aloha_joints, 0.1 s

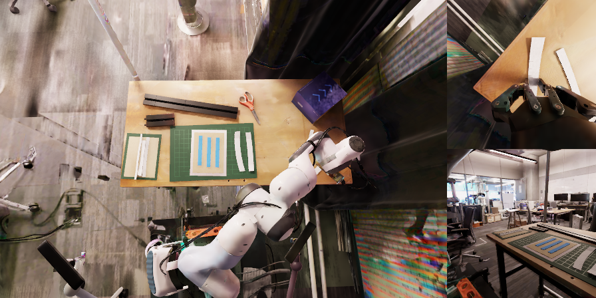R joints -36 51 -24 -74 19 121 -15, 451 -588 13, -2 2 -100, 72 69 0, 26. Camera 225 -60 1308, 24 -1 -97, -3 -100 0
[-0.620, 0.895, -0.411, -1.297, 0.326, 2.115, -0.255, 0.29]

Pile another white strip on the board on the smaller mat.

[-0.620, 0.895, -0.411, -1.297, 0.326, 2.115, -0.255, 0.05]
